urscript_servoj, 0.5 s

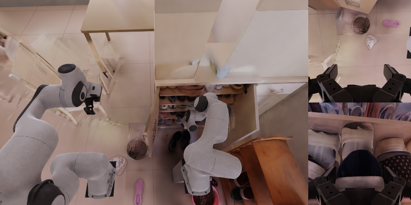R joints -19 87 10 -90 162 138 -55, 557 -335 -336, 74 9 -66, -11 99 1, 85. L joints -1 -41 0 -154 1 113 45, 326 303 295, -2 0 -100, -100 2 2, 85. Camera -99 -42 1089, 48 -1 -87, -3 -100 -1
servoj([-0.3364, 1.5156, 0.1744, -1.5671, 2.8327, 2.4125, -0.9666]) # right
rq_move(0) # right
servoj([-0.0198, -0.7089, 0.0054, -2.6871, 0.0103, 1.9645, 0.7940]) # left
rq_move(0) # left

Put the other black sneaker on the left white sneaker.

servoj([-0.4821, 1.4545, 0.1672, -1.8880, 2.7674, 2.1728, -1.0758]) # right
